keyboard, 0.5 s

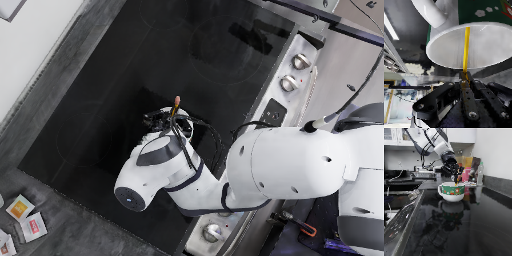R -47 1038 321, 23 64 73, -96 1 29, 6. Camera 1152, 0 97 26, 100 0 0

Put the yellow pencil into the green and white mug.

> x6
